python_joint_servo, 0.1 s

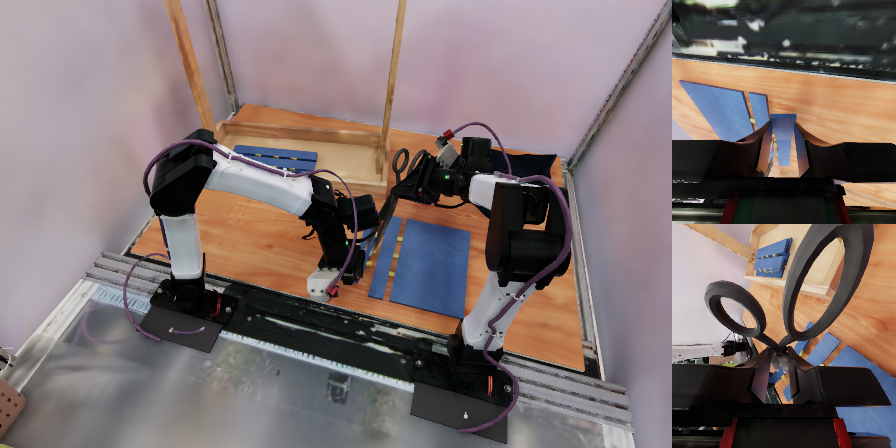R joints 11 96 58 -2 -51 23, 355 -94 139, 33 86 -40, 40 -51 -76, 25. L joints -64 100 67 -45 16 116, 148 -33 47, -18 -29 -94, -2 96 -30, 36. Camera -325 -133 810, 61 18 -77, 28 -96 0
right.servo_j([0.192, 1.668, 1.016, -0.037, -0.889, 0.401])
right.gripper.move(0.025)
left.servo_j([-1.111, 1.754, 1.165, -0.784, 0.287, 2.018])
left.gripper.move(0.036)

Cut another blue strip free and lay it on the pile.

right.servo_j([0.191, 1.672, 1.012, -0.051, -0.864, 0.396])
right.gripper.move(0.000)
left.gripper.move(0.020)
